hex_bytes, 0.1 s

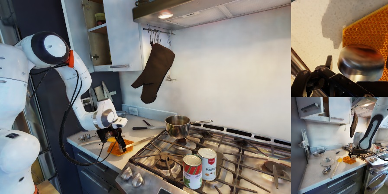R -193 530 804, 19 98 10, -48 0 87, 88. Camera 562, -2 25 97, 100 8 0

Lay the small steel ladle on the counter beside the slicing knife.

8008008008008008000BC
